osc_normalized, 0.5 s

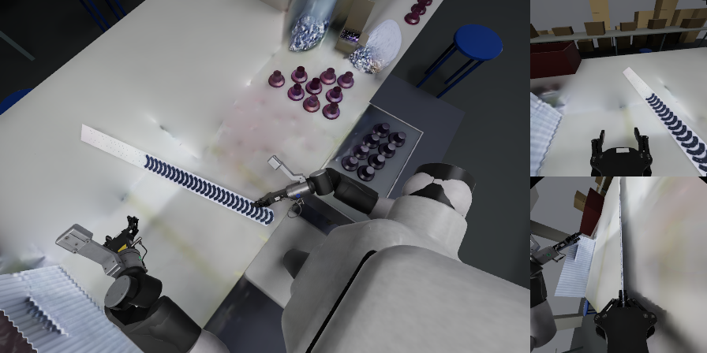R 301 -76 35, 58 71 -40, 9 -54 -83, 1. L 570 234 156, 81 -8 -59, -12 -99 -4, 70. Camera 195 7 805, 17 -24 -96, -81 -58 0

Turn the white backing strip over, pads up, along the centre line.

[0.050, 0.186, -0.008, 0.039, 0.001, -0.136, 1.00, 0.000, 0.000, 0.000, 0.000, 0.000, 0.000, -1.00]
